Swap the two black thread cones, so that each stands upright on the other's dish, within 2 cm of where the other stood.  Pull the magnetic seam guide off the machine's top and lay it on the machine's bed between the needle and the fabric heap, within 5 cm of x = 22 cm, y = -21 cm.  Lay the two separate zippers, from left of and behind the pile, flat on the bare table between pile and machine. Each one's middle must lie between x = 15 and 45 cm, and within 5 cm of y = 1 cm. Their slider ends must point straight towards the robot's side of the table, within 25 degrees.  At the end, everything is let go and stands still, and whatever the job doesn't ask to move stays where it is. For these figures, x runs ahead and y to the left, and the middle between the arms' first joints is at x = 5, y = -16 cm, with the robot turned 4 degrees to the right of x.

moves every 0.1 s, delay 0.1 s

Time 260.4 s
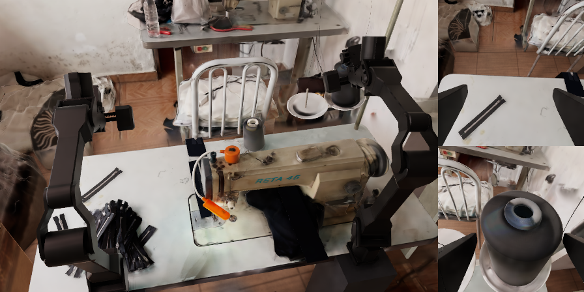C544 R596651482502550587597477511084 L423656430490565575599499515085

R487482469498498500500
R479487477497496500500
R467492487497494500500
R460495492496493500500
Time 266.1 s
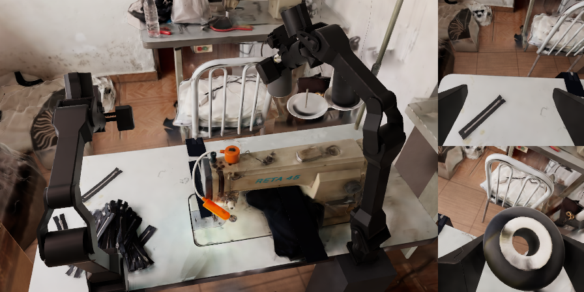C544 R546637473478566572585477547059 L423656430490565575599499515085

R546500496
R537504496501501500490
R523514500
R515522503
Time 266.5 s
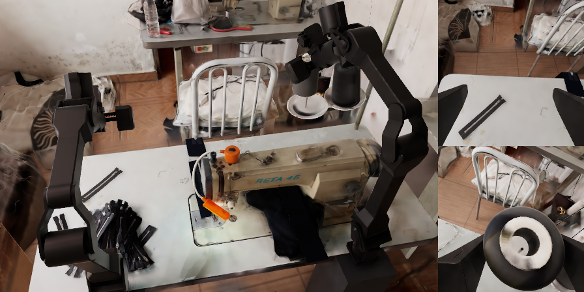C544 R562639472479565573586476546059 L423656430490565575599499515085

R508533508
R507539511
R505536511
R504530508
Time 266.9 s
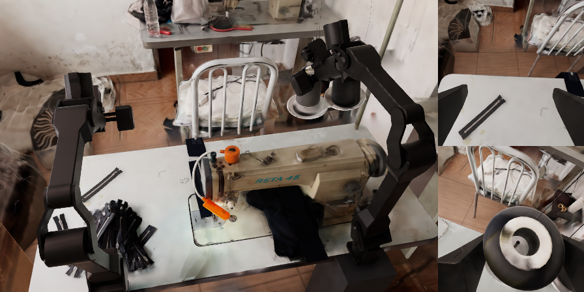C544 R565653476479566572586477546059 L423656430490565575599499515085

R502520505
R502513504
R501505502
R500503500
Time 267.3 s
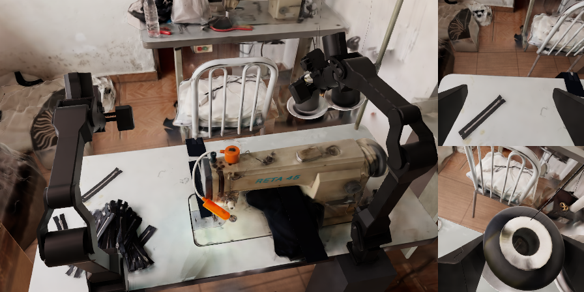C544 R566658478479565573586476546059 L423656430490565575599499515085

R500502499
R500502500
hold
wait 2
R500501500499500500528
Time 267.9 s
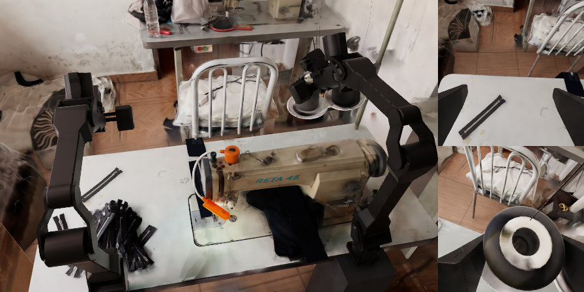C544 R566658478479565573586476546059 L423656430490565575599499515085

R500501500499500500528
R500500500500501500527
R499499500500500500507
R503490489
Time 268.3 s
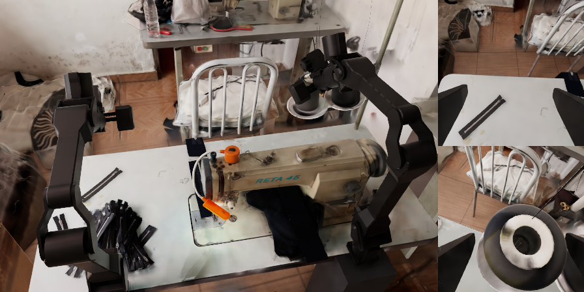C544 R565658478479566572586477546087 L423656430490565575599499515085

R506481479
R507472470
R507470466
R499479463498501502500
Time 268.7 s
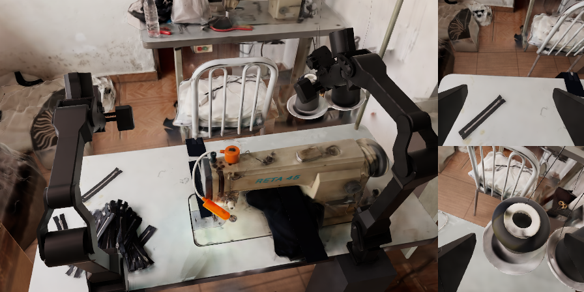C544 R568649467479566572585477546086 L423656430490565575599499515085

R491488463495502503500
R483499464493503504500
R479505463492503505500
R476511456490504506500
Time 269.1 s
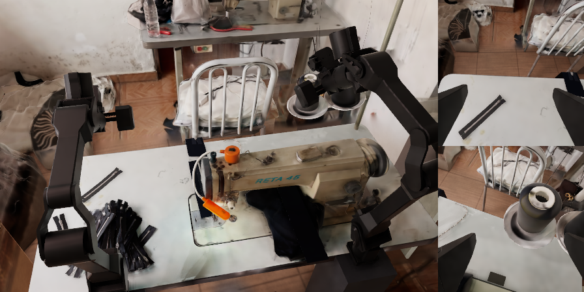C544 R562647452477570567588485545086 L423656430490565575599499515085

R476512449488505505500
R481513443488506504500
R486512441489506503500
R495511441492506502500
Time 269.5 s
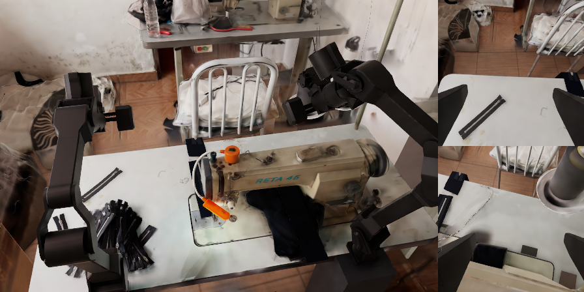C544 R554652430477579557592497540086 L423656430490565575599499515085

R501510443493507502500
R506507457496506501500
R507505469497504500500
R505502485
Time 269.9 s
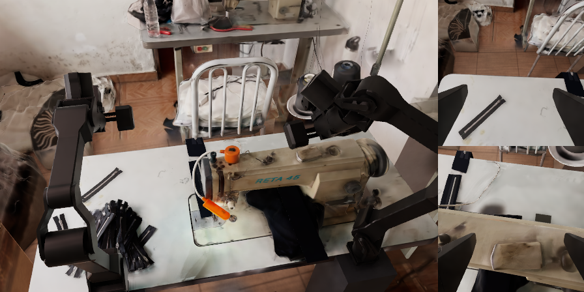C544 R555654412481582553594501533086 L423656430490565575599499515085

R502501495
hold
hold
R499514500502498501500
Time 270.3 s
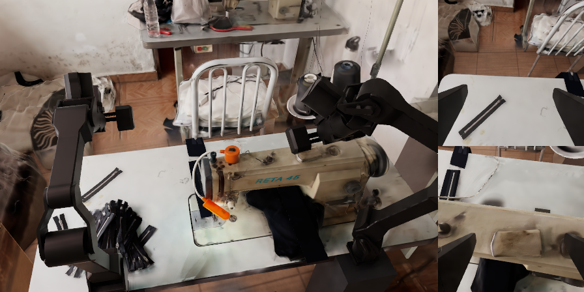C544 R555655411481583553595501532086 L423656430490565575599499515085

R497529499504495502500
R497530499503495501500
R499521500
R500510500500499500460
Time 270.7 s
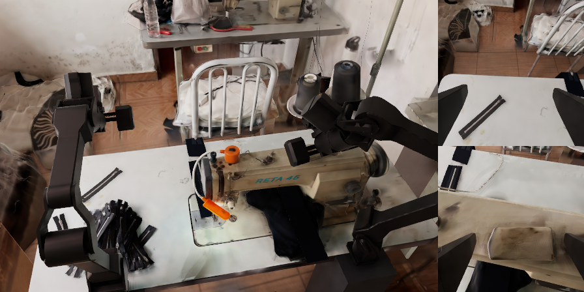C544 R555665411477581555593501537086 L423656430490565575599499515085

R500503500500500500460
R499499500500500500460
R500499500500500500460
R500499500500500500460
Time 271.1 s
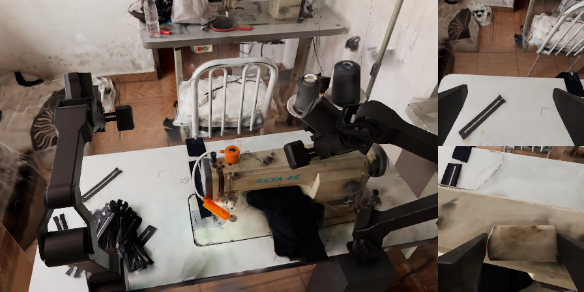C544 R554666410477581554593502537063 L423656430490565575599499515085

R500499500501500500460
R500489500
R501481500
R500475500
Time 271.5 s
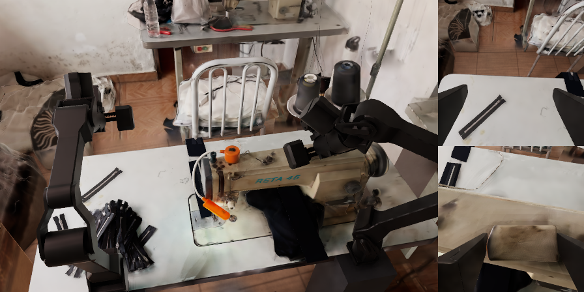C544 R555662410477580555593501537062 L423656430490565575599499515085

R500479500
R499489500
R499496500
hold
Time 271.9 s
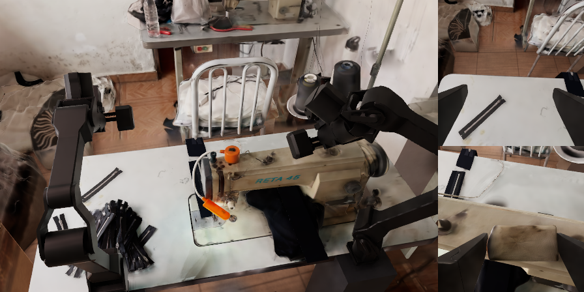C544 R555656411477580555593501537062 L423656430490565575599499515085

hold
hold
R494501490499491500490
R488501481500482500490
R484501468500471501490
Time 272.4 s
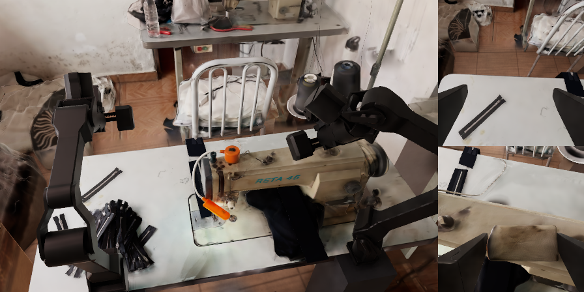C544 R552657407471581552588501548062 L423656430490565575599499515085

R483500460501465501490
R483502458502463501490
R482504458502464502490
R475513460503465501490
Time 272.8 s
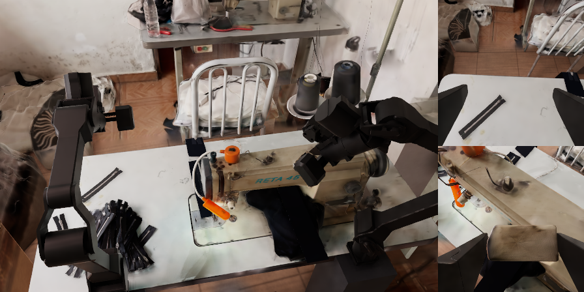C544 R546657390448579533555501583062 L423656430490565575599499515085

R469520461503466500490
R464531466503473498490
R463536471503479497490
R466544473503482496490
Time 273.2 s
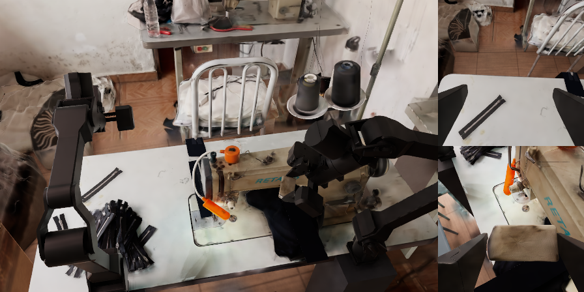C544 R534668375440579514520497598062 L423656430490565575599499515085

R469548475503483497490
R474552479503486498490
R478553484502490498490
R485555490501494499490
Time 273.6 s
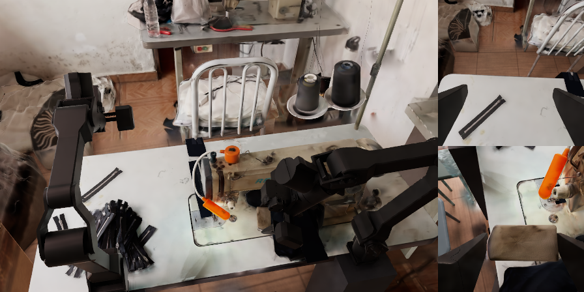C544 R523688367441581506500493600062 L423656430490565575599499515085

R490555495501496500490
R491553501500499500490
R490551503
R492541504500501501490
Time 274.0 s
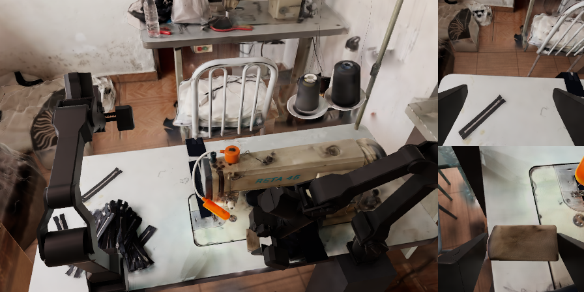C544 R519710367441581505498492600062 L423656430490565575599499515085

R494532502
R497516501
R499505501
hold
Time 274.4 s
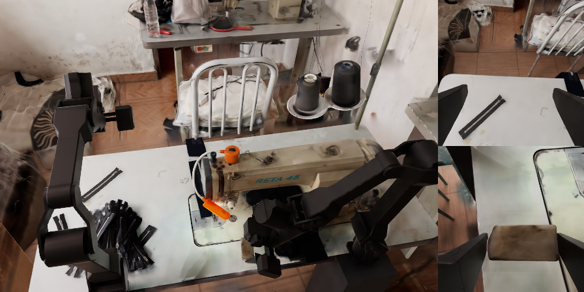C544 R518718367440580505498492600062 L423656430490565575599499515085

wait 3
R500504506
R501507513
R501507519500499500490
R501504520
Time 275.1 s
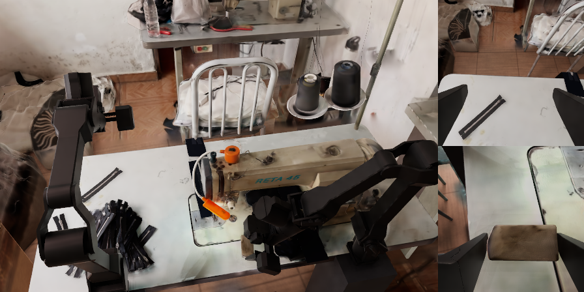C544 R518719372440580505498492600062 L423656430490565575599499515085

R499501521
R499501522501500499490
R498501521502501499490
R498501520503501500490
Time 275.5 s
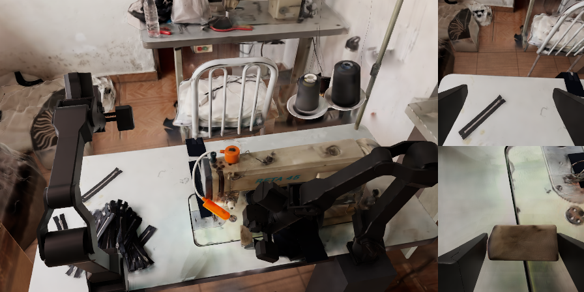C544 R517720381441580506498491600062 L423656430490565575599499515085

R500502516504502499490
R499502514505502500490
R499503511505502500490
R500503510505503499490
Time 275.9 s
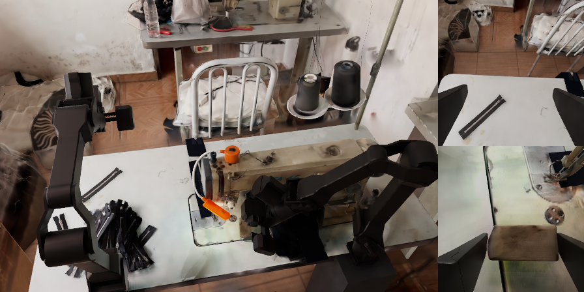C544 R517721387441580512500485599062 L423656430490565575599499515085

R500503507505502499490
R500504507504502499490
R501503504
hold
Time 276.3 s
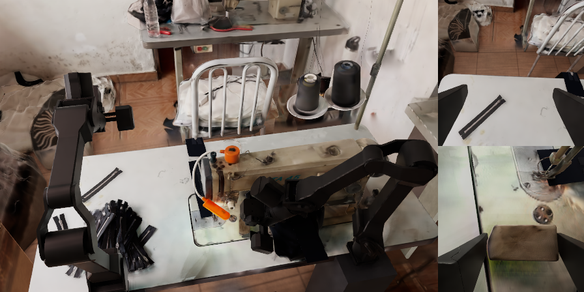C544 R516722389442579518503480598062 L423656430490565575599499515085

hold
hold
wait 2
R501500500500500500514
R500500500500500500514
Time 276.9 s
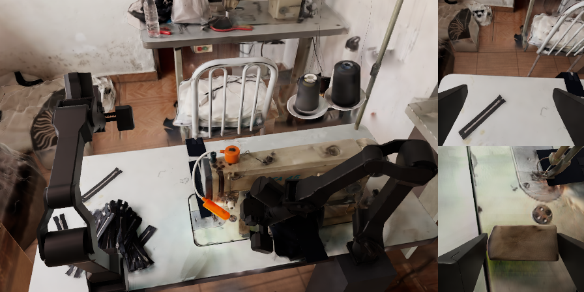C544 R517722389442579518503480598062 L423656430490565575599499515085

R500500500500500500514
hold
R500499493497498500500
R500497489494497500500
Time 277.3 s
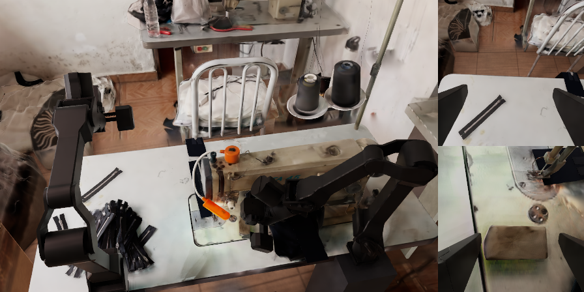C544 R517721390442579519503479598075 L423656430490565575599499515085

R500497483492496501500
R500495481491496502500
R500496474493497502500
R501498469496498500500
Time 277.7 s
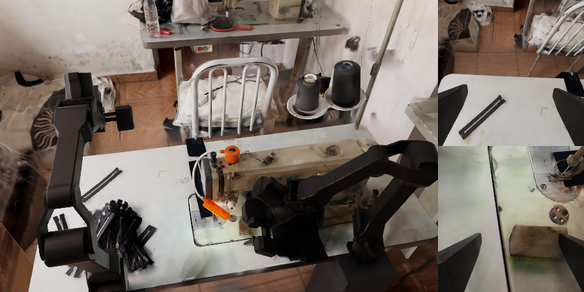C544 R517720381441580506497491600075 L423656430490565575599499515085

R501498467
R501496468
R501488474499501501500
R501481481
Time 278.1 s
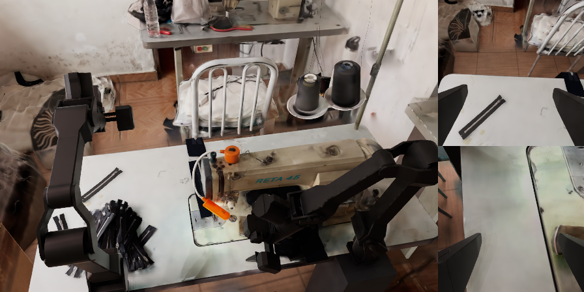C544 R518719369441581505497492600075 L423656430490565575599499515085

R503469489
R506461493500500500500
R508447495500500500508
R510438495499500500508
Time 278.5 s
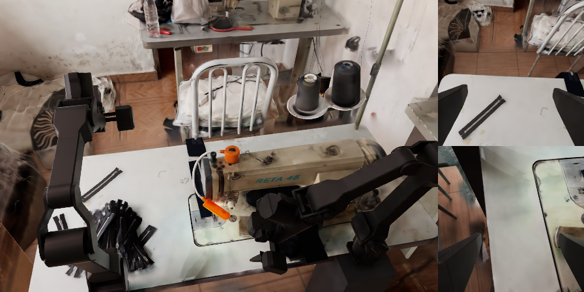C544 R521704365441581505497492600079 L423656430490565575599499515085

R516435500498504501506
R521436504497507502500
R528440510496512505500
R533444513496515506500
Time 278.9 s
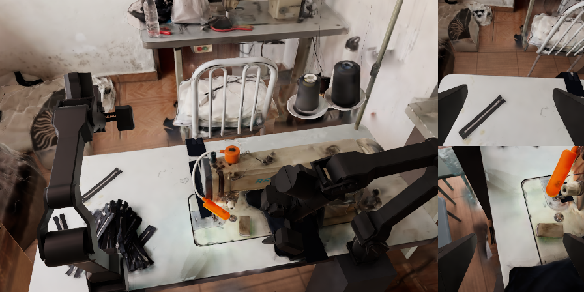C544 R528679367440579507506495600084 L423656430490565575599499515085

R529454514496516506500
R523462512496514505500
R512479506497507503500
R504491502
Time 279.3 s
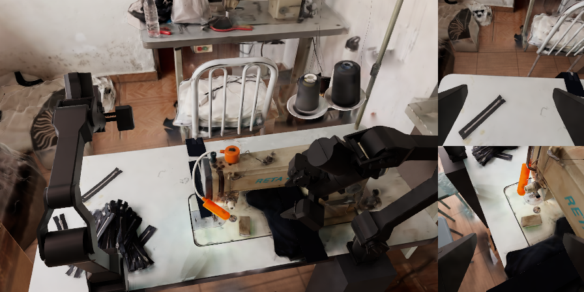C544 R537664371437576516525501597084 L423656430490565575599499515085

hold
hold
hold
hold
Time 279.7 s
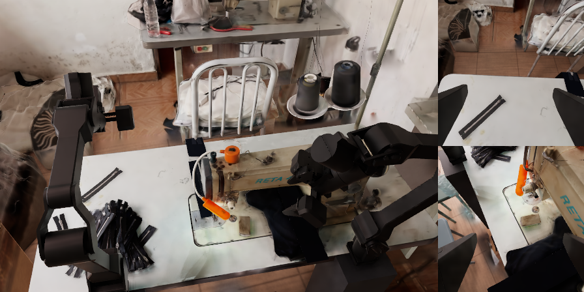C544 R537664371437576515524501597084 L423656430490565575599499515085

L494515505492504505494
L488530511484508509494
L482548513474514512487
L478558513469518514494
L477564509467522511484
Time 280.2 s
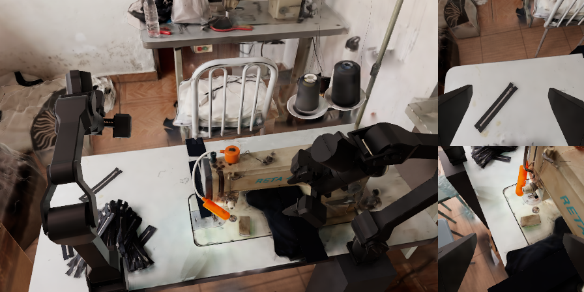C544 R537664371437576515524501597084 L416672433491584554599514494064

L478565504467525508500
L479564498468526504485
L481563494469526501500
L485549492476521499489
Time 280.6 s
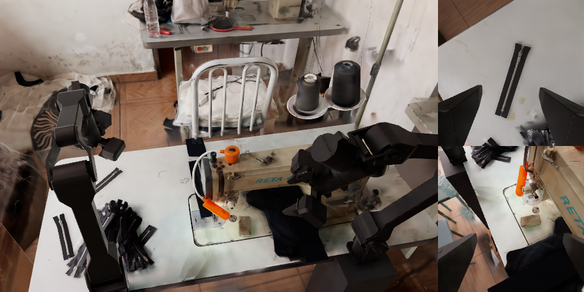C544 R537664371437576515524501597084 L407697432498599514588508454045

L489535492483516498500
L496516497493508498500
L499505499498502499500
hold
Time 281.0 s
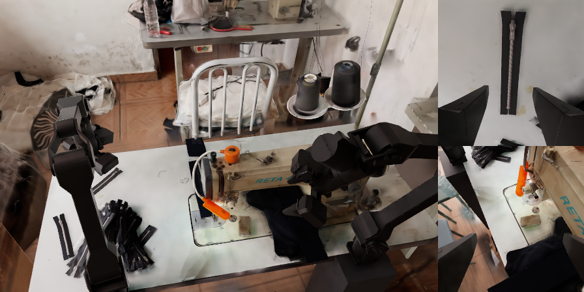C544 R537664371437576515524501597084 L404706430502600499581498441044

hold
hold
hold
L500513500
L500526501
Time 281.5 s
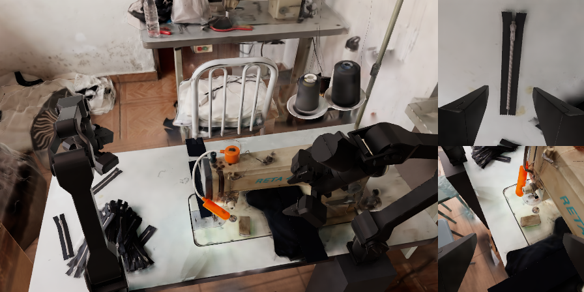C544 R537664371437576515524501597084 L404707430502600500582499442044

L500535500499501500500
L500537500
L500527501
L499517500
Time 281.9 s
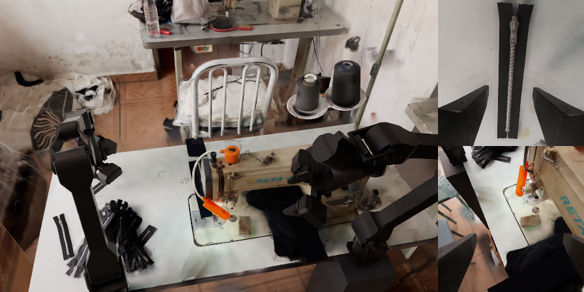C544 R537664371437576515524501597084 L404720430502600499581498442044

L500506501
L500503499
hold
hold
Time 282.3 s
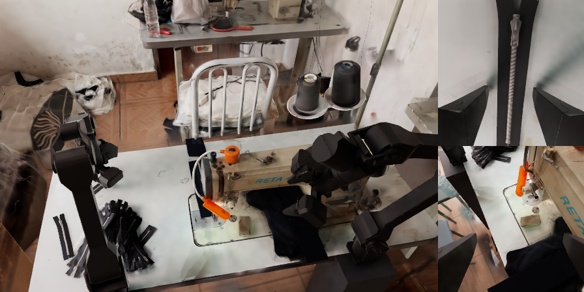C544 R537664371437576515524501597084 L404722430502600499581498442044

L501501500500500500460
L501501500500500500460
L500487500500500500469
L500474499500500500477
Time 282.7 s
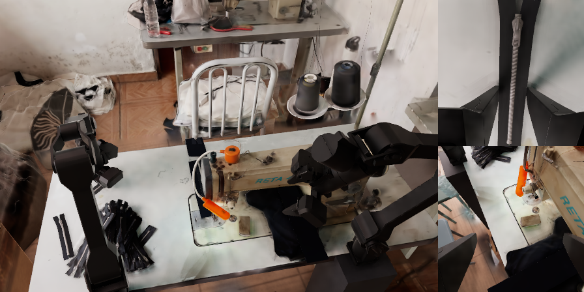C544 R537664371437576515524501597084 L404721430502600500581498442024

L500470500501500501477
L500473499501500500477
L500485500
L500494500
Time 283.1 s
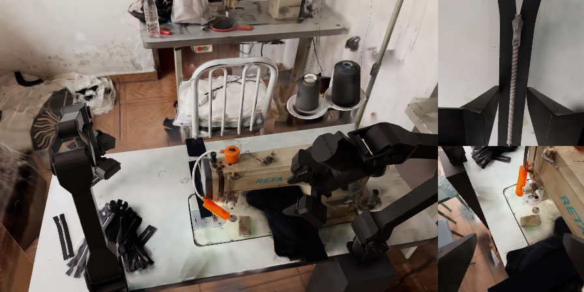C544 R537664371437576515524501597084 L404710429502600500581498442024

hold
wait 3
L512500502499512501490
L523500504499524501490
L538499505500540501490
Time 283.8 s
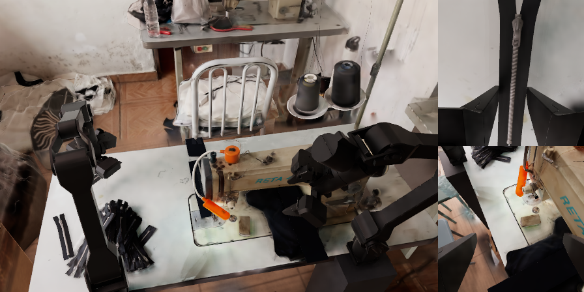C544 R537664371437576515524501597084 L408710431501600499571498430023

L545498504500548501490
L550499502500552502490
L551499501500553502490
L550499496499553502490
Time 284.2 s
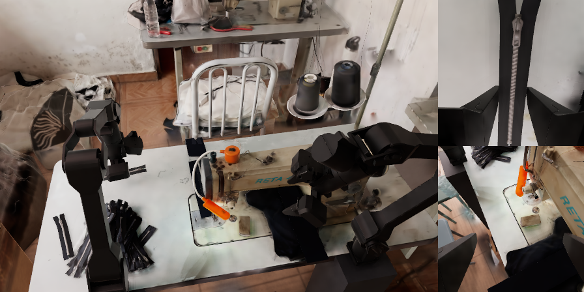C544 R537664371437576515524501597084 L425710432501600499510499400023

L549499495499553501490
L548499491500554501490
L547499489500553501490
L542500488500548502490
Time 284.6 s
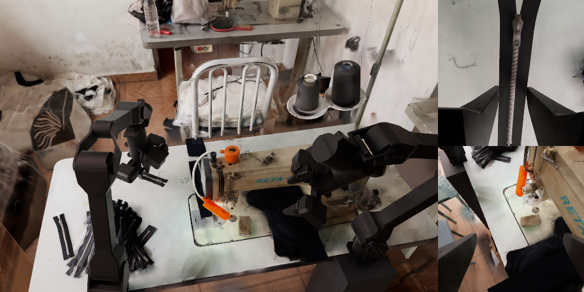C544 R537664371437576515524501597084 L443709431500600498440498420023

L537500489500542501490
L532505489500536501490
L530510490500534501490
L523521493501524501490
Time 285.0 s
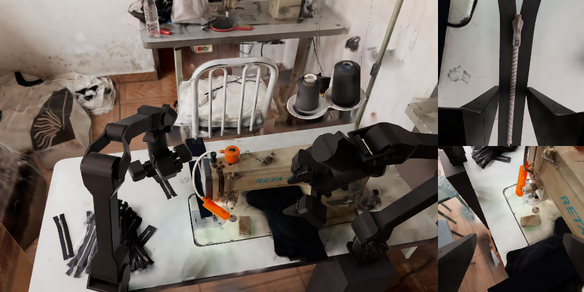C544 R537664371437576515524501597084 L457711427499600498407498463023

L518529497501516500490
L508527499500507500490
L504519500
L501509500
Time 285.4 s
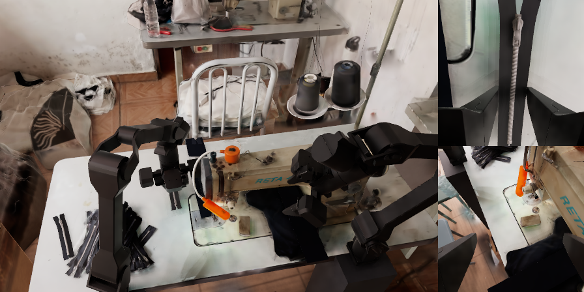C544 R537664371437576515524501597084 L461720426499600498403499477023

L500503500
hold
hold
L500499500500500500517
L500499500500500500517
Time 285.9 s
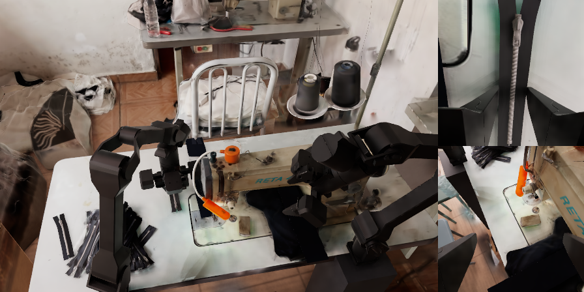C544 R537664371437576515524501597084 L461721427499600498403499477024

L501500500500500500516
L500500500
L499484500
L498468499501500499500
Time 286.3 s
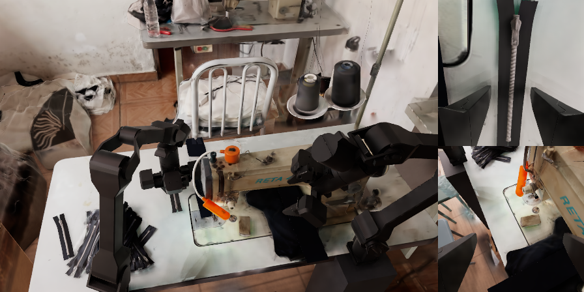C544 R537664371437576515524501597084 L462720427499600499403499477039

L489458500502491499500
L479457500502483499500
L466468499501471499500
L457480498500462498500
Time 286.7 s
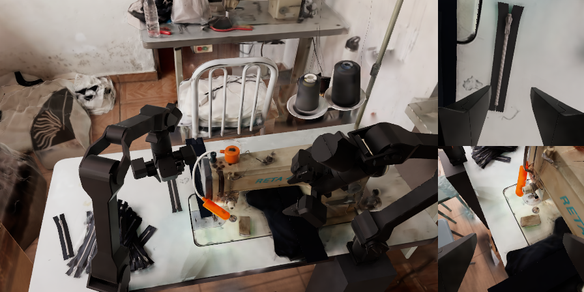C544 R537664371437576515524501597084 L454703426500600501410500457039

L450493496500454498500
L447499494499450498500
L445502489499446498500
L444502486500443497500
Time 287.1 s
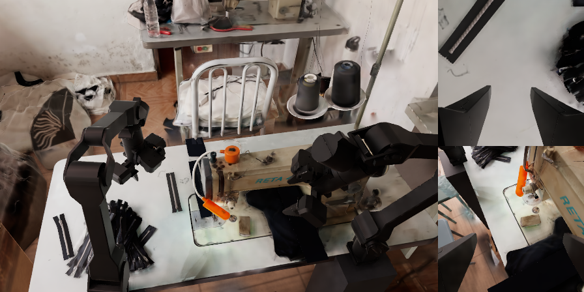C544 R537664371437576515524501597084 L433702423501600500458501409039

L445502481500442497500
L447503478500442498500
L449504474499442498500
L452504471500442498500
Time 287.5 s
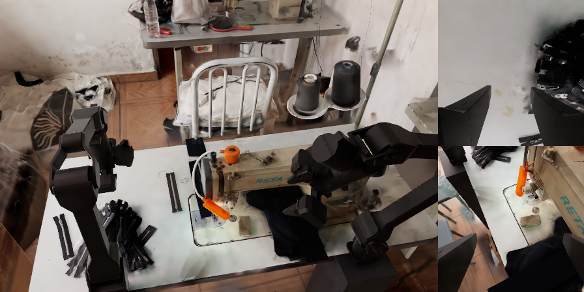C544 R537664371437576515524501597084 L413703413501600501537500407039

L456503468500443497505
L459503465500443498505
L462504463500442498500
L465504461500442498500
